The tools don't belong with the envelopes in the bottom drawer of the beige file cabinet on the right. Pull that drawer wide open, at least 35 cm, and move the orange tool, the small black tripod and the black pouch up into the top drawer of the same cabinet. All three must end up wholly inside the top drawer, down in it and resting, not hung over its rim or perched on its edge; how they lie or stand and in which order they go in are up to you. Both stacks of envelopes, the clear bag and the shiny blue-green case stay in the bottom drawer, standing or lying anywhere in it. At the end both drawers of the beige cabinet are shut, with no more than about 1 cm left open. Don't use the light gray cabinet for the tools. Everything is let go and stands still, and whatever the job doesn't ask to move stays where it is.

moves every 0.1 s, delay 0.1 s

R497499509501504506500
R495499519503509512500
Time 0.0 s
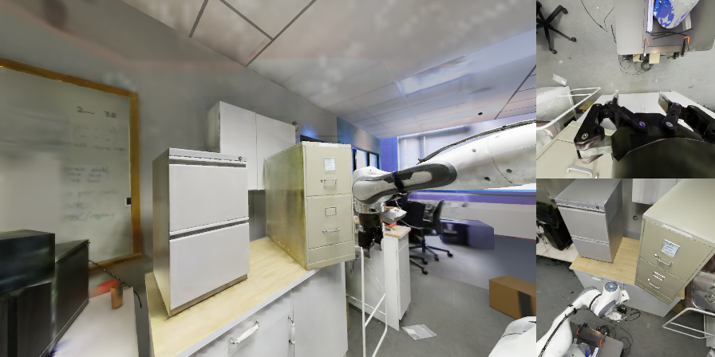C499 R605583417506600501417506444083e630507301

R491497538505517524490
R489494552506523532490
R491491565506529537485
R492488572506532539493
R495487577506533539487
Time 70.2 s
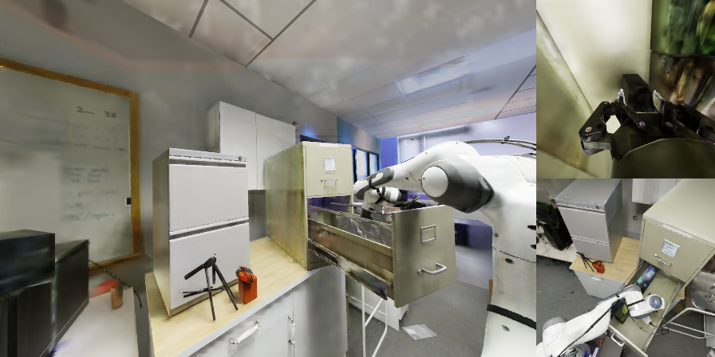C499 R620588469476595519404480479064e618505340

R500498498
hold
hold
hold
hold
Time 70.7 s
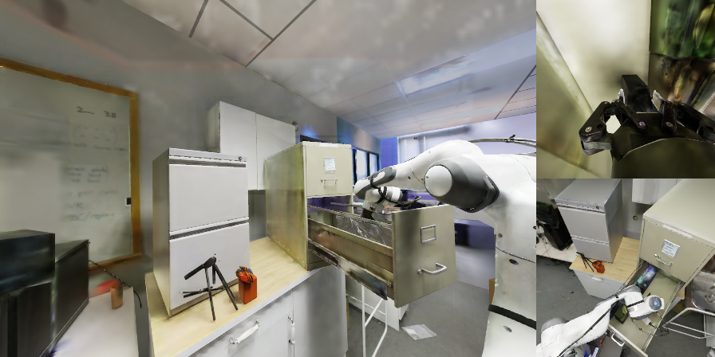C499 R620588468475595519405479479064e619505338

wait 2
R503490499
R506480497
R511461494
R516444489499501500500
R518438490499507499500
R519439492498513498500
R516454495497516498500
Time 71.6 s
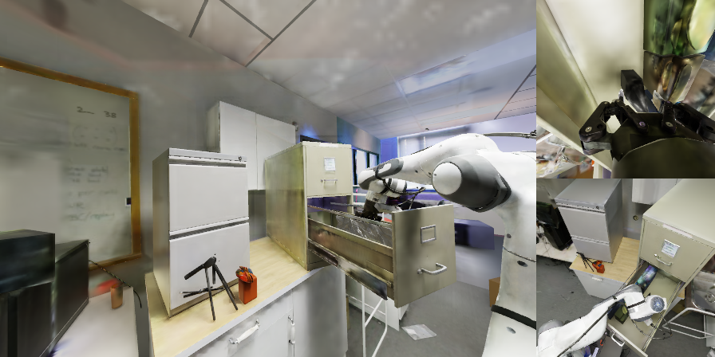C499 R623571467473593523404477482064e621504335

R513468497496517497500
R511484498496513497500
R509494498495509497500
R507498497496505497500
R507499497496504496500
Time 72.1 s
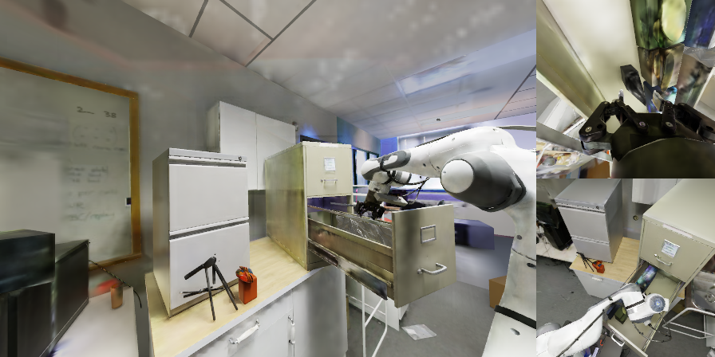C499 R625563467475593526403476493064e622504332

R507499497496503496500
R506499497496503496500
R505498498497502497500
R504499500498502498500
R503500501
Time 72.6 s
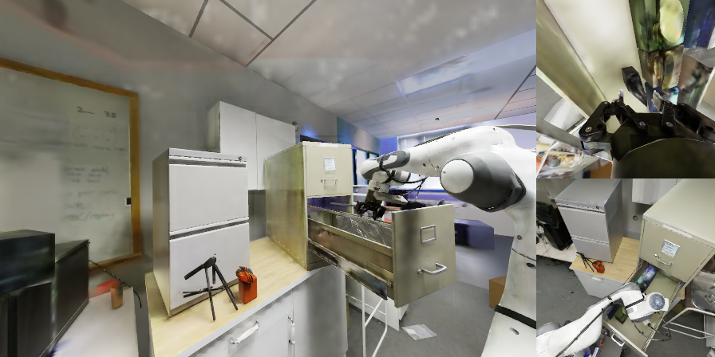C499 R626563466478594525403478496064e621504332

R502502502
R501502502
hold
hold
hold
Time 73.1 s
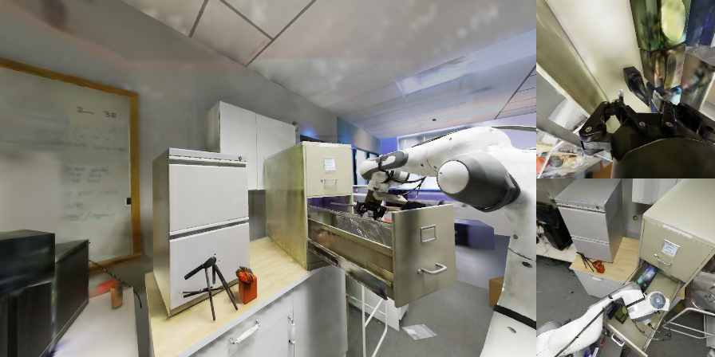C499 R626563466479595524402479497064e621504333

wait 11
R497507501500499500500
R495515502500498500500
R491529506500497500500
R489541510500496500500
R487549514501496500500
R486553517502497501500
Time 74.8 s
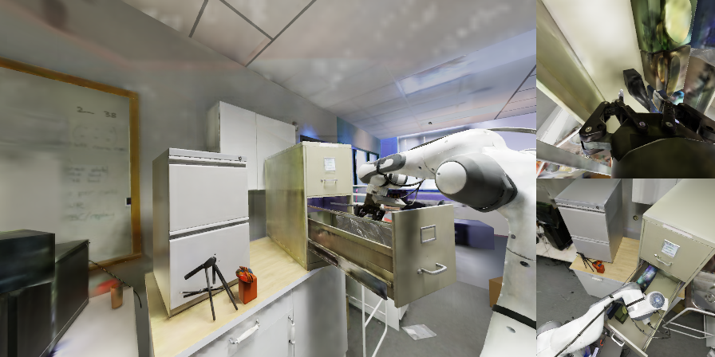C499 R625569466479595522402480496064e620504334

R487548516503498501500
R488542515503499501500
R490532512503499501500
R491525510503499501500
R493515508503499502500
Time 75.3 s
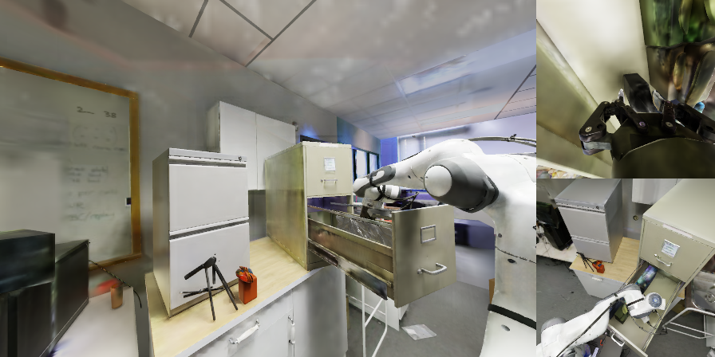C499 R622585470480596521402480495064e619505339

R494509507503499502500
R495504506503499502500
R496503506503499501500
R496503506503499501500
R496503506503499501500
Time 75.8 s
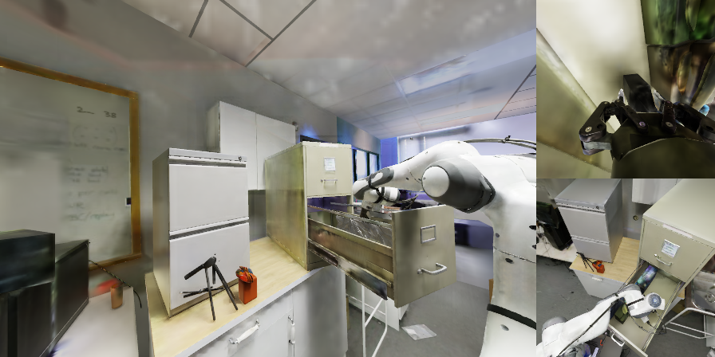C499 R621587471479596521402480495064e618505340

R496504504
R498503503
R500502501
R501501501
hold
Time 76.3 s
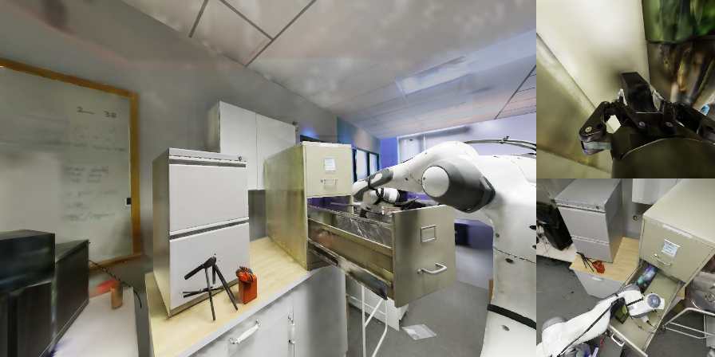C499 R620588472478595523402479494064e618505340

hold
hold
hold
R500500500500500500460
R500500500500500500460
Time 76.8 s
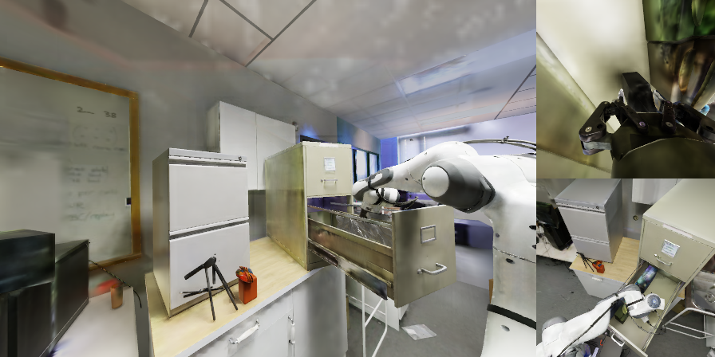C499 R620588472478595523402479494062e618505340

R500500500500500500460
R500500500499500500460
R499501498499500500460
R498501498499500500462
R498501498499500500463
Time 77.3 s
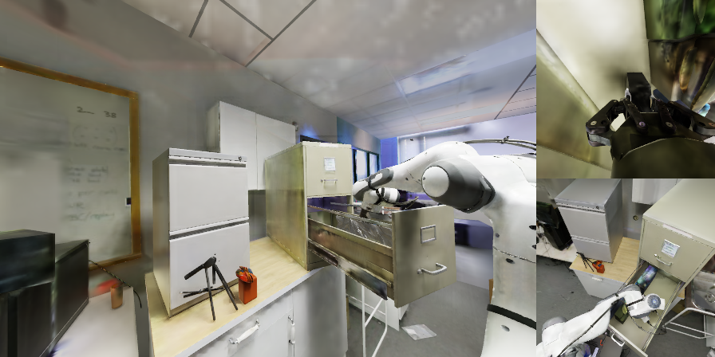C499 R620587472478595524402479494037e618505340

R498501498499500500463
R499501498499500500463
R499501498
R499501498
R499501498
R500501498
R500501498
R500501498
R500501498
R500501498
R500501498
R500501498
R500501498
hold
R500492498
R500482498
R500464501501500500490
R502446507505501499490
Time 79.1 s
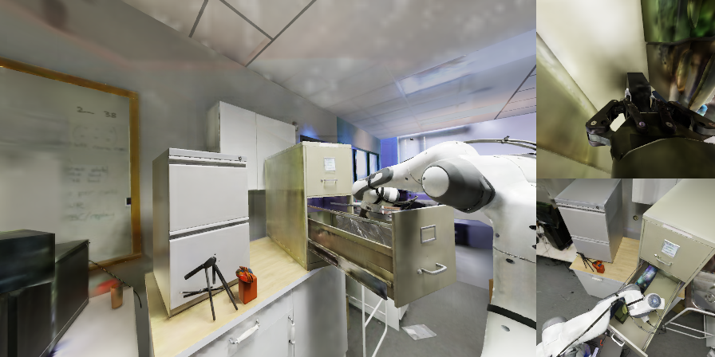C499 R619587471478595522403479493037e618505339

R502434512509501499490
R501430513511501498490
R501438510511501498490
R501447509510501498490
R503464506507502498490
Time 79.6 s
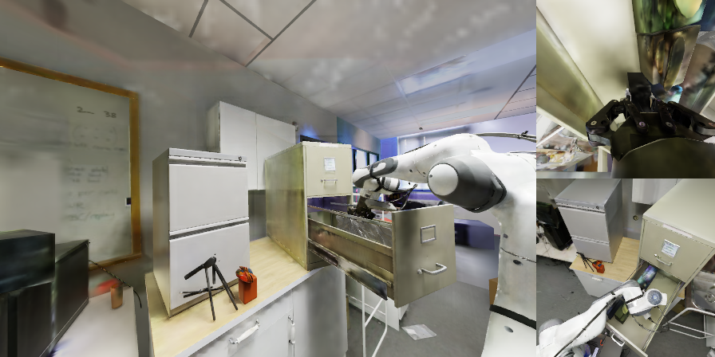C499 R617567475476592531403478489037e619505336

R505476504505502498490
R506485503503502498490
R506488503502502497490
R506488503502502497490
R506488503502502497490
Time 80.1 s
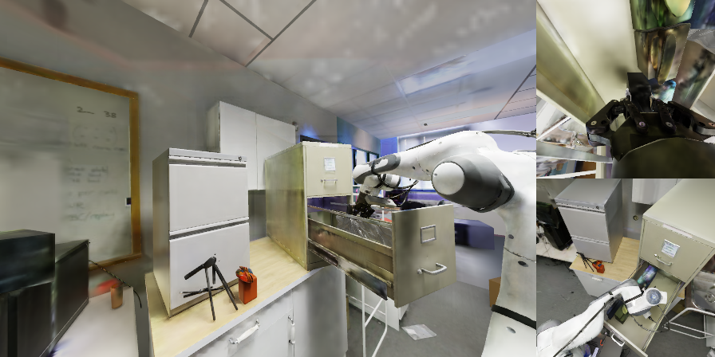C499 R617565475476592532403478489037e619504335

R505488503502502498490
R504491502
R502494500
R501498500
hold
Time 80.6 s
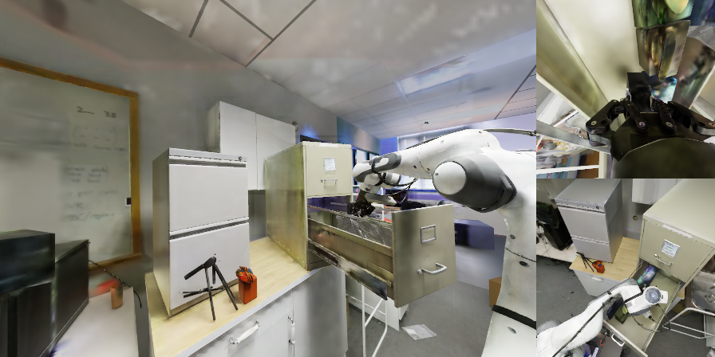C499 R619561476478591534402481490037e619504335

hold
hold
hold
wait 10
R496486504504499501490
R492471507508498502490
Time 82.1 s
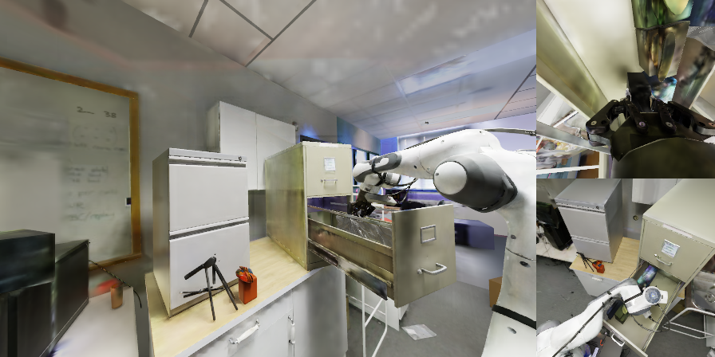C499 R618561476478591534402481490037e620504334

R479449510513496505490
R468430510516493508490
R453420508518490512490
R445418506519487514490
R437424503518485515490
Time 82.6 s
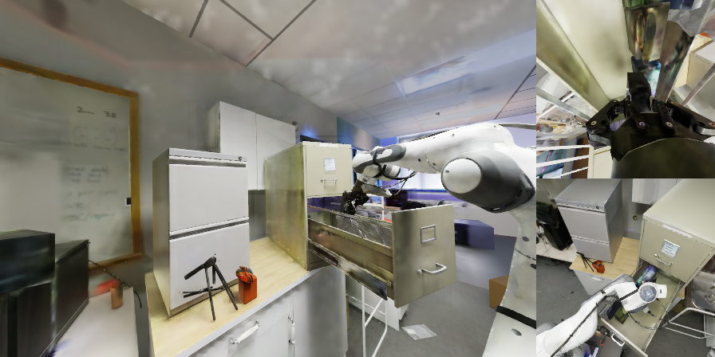C499 R609543479471583547404476483037e620504331

R433430501517484515490
R426441498514482515490
R421449496512480514490
R416469493508479511490
R413486491504478507490
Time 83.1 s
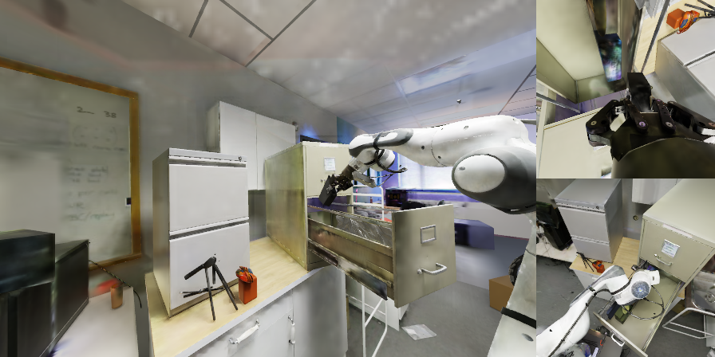C499 R583521478448567552415465460037e620503328

R413508490500479502490
R415524490497479499490
R419537491495481496490
R424545491494483494490
R429550491493485492490
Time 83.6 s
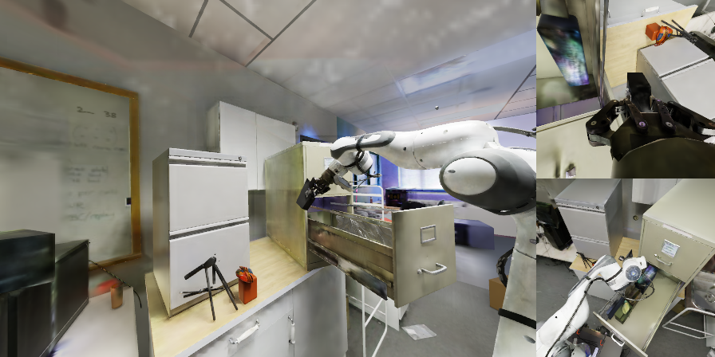C499 R551528472437568537426463444037e615504333

R433554491493486490490
R439558492494488488490
R443562493494490486490
R447565494494493486490
R450567496494495486490
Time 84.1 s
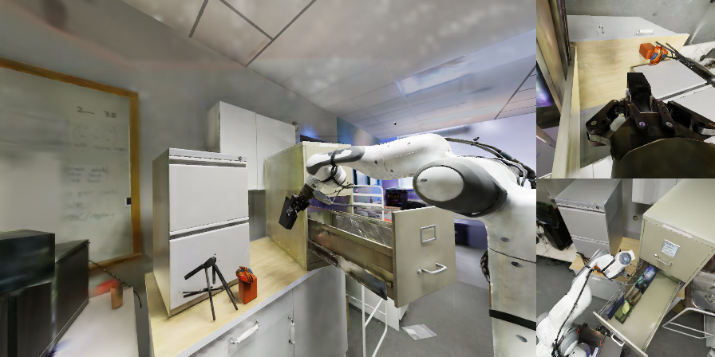C499 R525554466444581519431468435037e605507342

R454570499496497486490
R456573502497499486490
R460576503498501485490
R462577503499502484490
R465579505501503483490
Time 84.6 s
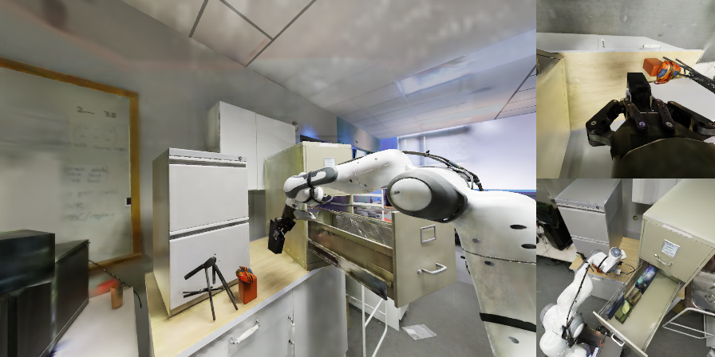C499 R510581463459590513428477435037e595511350

R467579506502504482490
R473572508503504484490
R477566509503504486490
R485551511503504490490
R491539512502503492490
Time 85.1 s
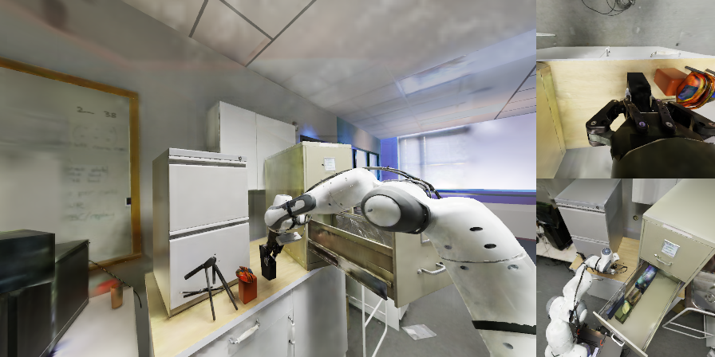C499 R498613461480597516422494438037e581520357

R496525512502503495490
R499517512501502497490
R500512510
R500510508
R499506507
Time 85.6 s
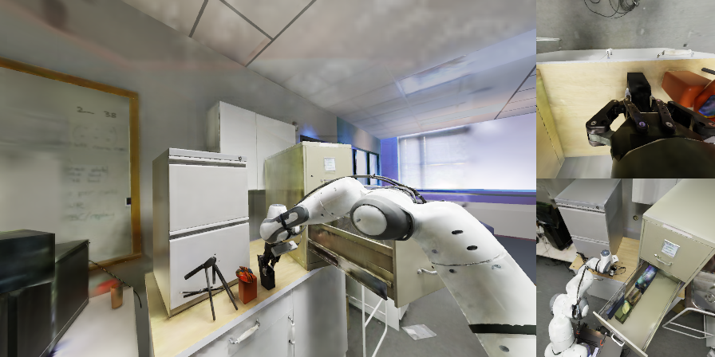C499 R498621463484597516421497439037e577524360

R499502507
R500501506
R500501506
R500501506
R500501506
R500501505
R499501503
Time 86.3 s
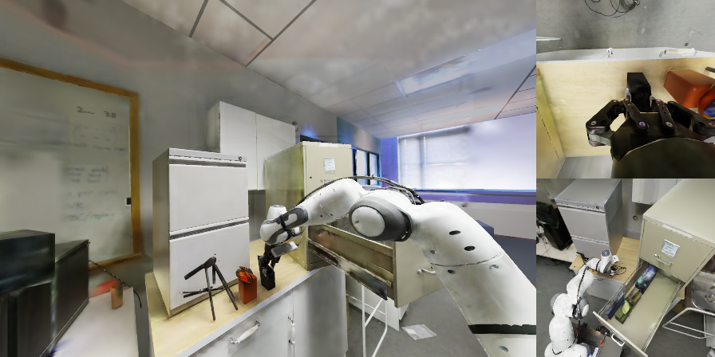C499 R498622464484597517420498439037e576524360

hold
hold
hold
R501500498
R501500498
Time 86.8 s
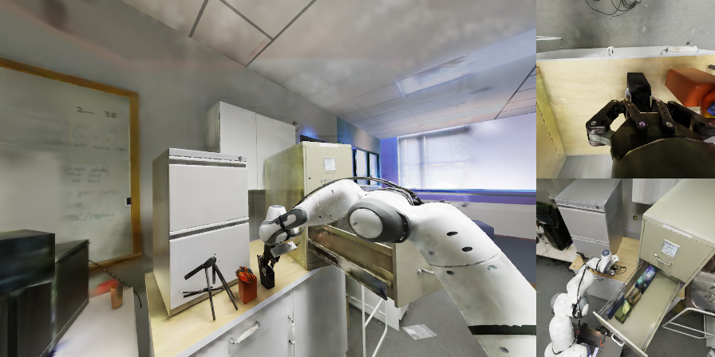C499 R497622465484597518420498440037e575525361

R501500498
R501500498
R501500498
R501500498
R501500498
R501500498
R501500498
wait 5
R501500499500500500527
R501500499500500500527
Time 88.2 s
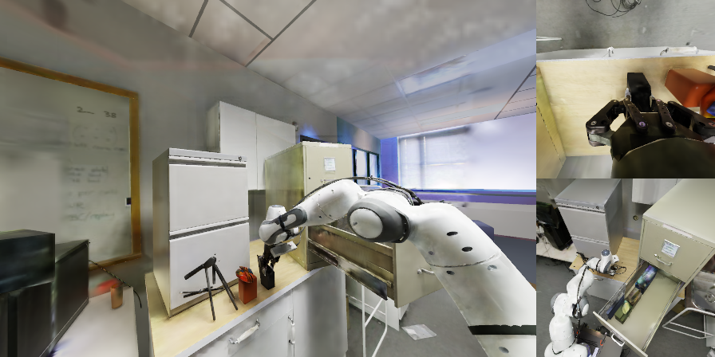C499 R497622465485597518420498440037e575525361

R501500499500500500527
R500500500501500500520
R500499500501500500511
hold
hold
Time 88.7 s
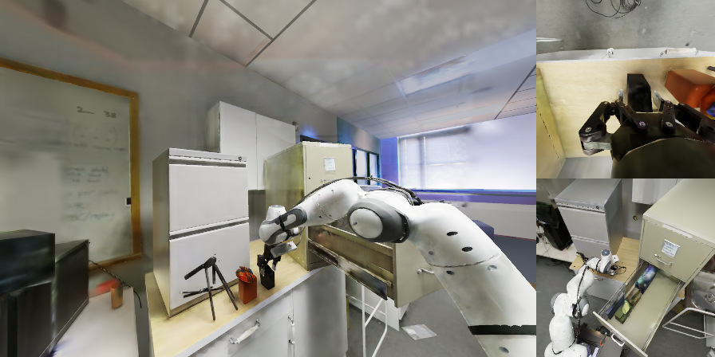C499 R498622464485597517420498440064e575525361

hold
hold
hold
hold
hold
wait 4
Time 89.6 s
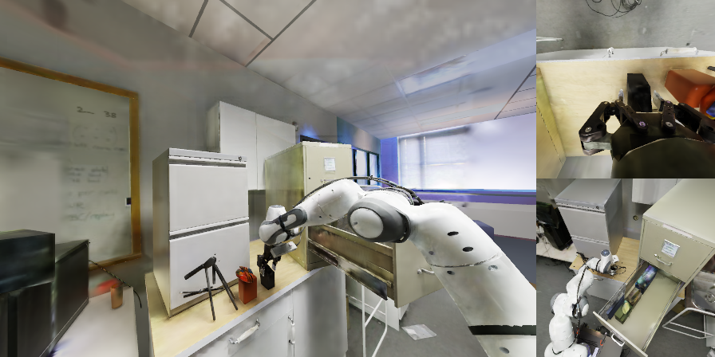C499 R498622464485597518420499440064e575525360

hold
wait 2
R501488499
R503476497
R509454490499501500500
R515437483
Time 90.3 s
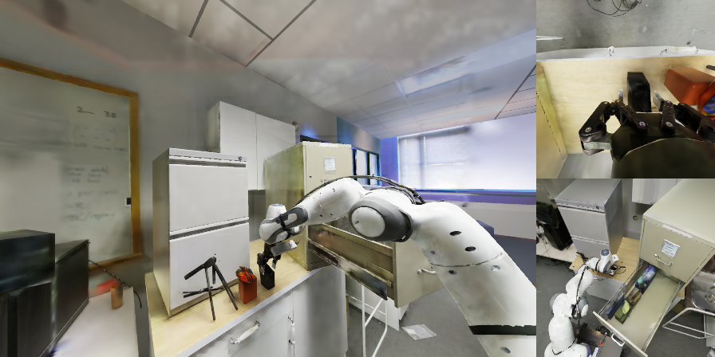C499 R498619465485597519420499440064e577523359

R525429469496505501500
R534428457494507502500
R543437445492510502500
R548445437490511502500
R551453432490512502488
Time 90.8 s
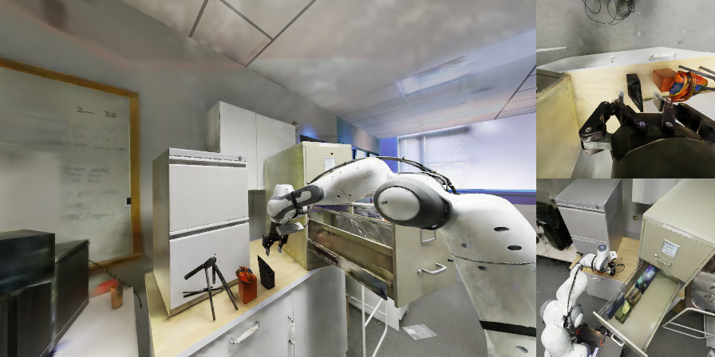C499 R507594455484597517416495447064e588513349

R552458429490512502488
R553461428490512502484
R553462427491512503493
R553463427492512503486
R554464427493513504493
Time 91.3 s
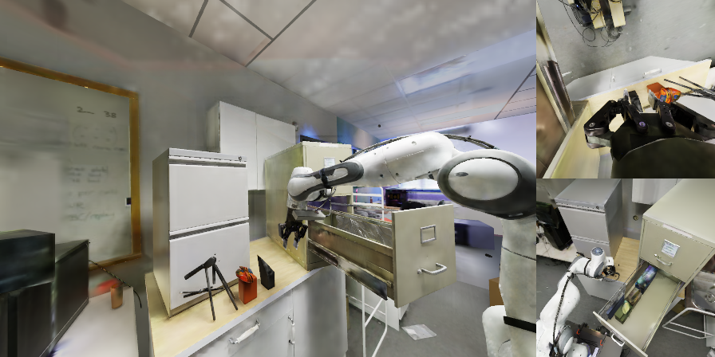C499 R525577432483598508408487462044e609504331

R555464427494513504487
R555464428495513504493
R556464430496514504485
R557465431497514505490
R558465433498515505486
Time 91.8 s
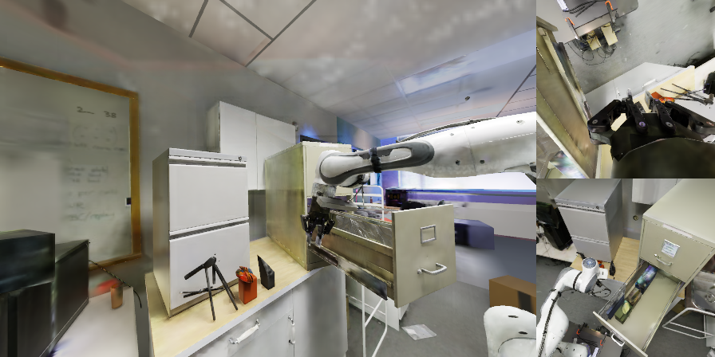C499 R545564407478598504404480480026e632506310

R558466434499516506492
R559466435500518507486
R560466437501519509492
R562467440502521511487
R564467443503522513493
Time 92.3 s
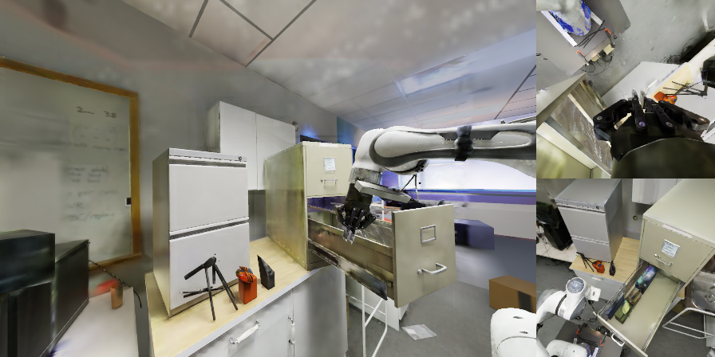C499 R567552385473596508404472502007e649520286

R568469450503525516494e512574425
R570471456504527519500e501576429
R574475473505531521500
R576479487506533522500
R567487506506532519500
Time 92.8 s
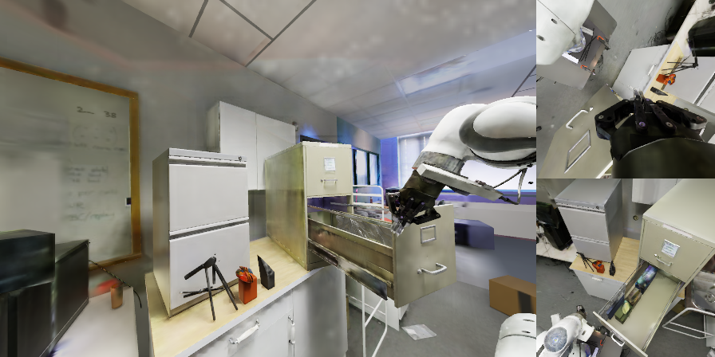C499 R598541371458586527421450535000e653546260

R558492519505529516500
R540496525504523512500
R528498527503518508500e469497487
R516497519502511504500e475491492
R510495511501507502500
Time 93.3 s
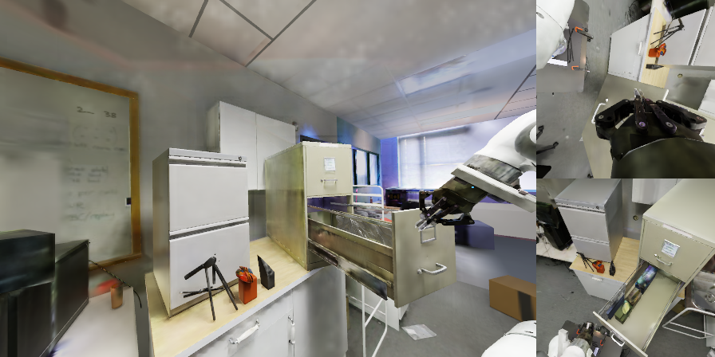C499 R613542377454578543441437551000e647557251

R506492506501504500500
R504490504
R503490503
R503490503
R503491502
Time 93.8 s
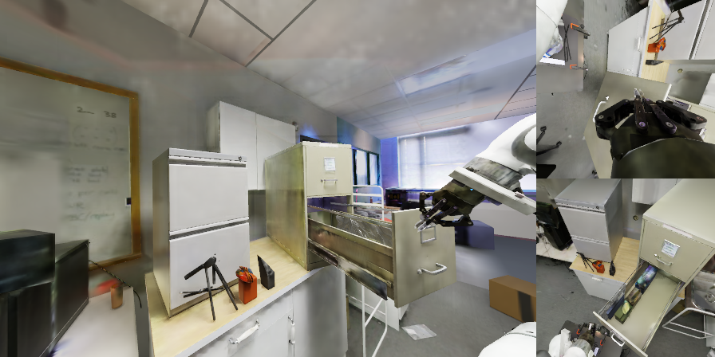C499 R614542379455577545443436552000e645557250

R502491501
R500493501
R499495500
R499498500
hold
